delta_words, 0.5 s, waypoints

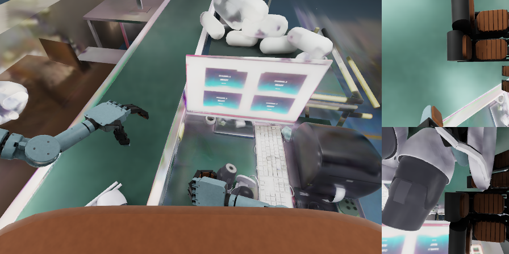R 59 700 252, 37 66 65, 82 9 -57, 9, tips -68 -90 84, -78 -121 115, -53 -126 111, -14 -81 61, 5 -91 52. L -240 559 415, 4 98 -18, 17 17 97, 122, tips -79 56 118, -108 193 102, -83 204 99, -12 82 61, 8 91 52. Base. Camera 775, -1 79 62, 100 1 0

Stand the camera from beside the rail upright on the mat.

R down 2 near 2 tipaway 2 tipright 1 close 9r500500501l500500501 L right 0 open 1t500501500i501499501m501499501r500500500l500500501 B500500500
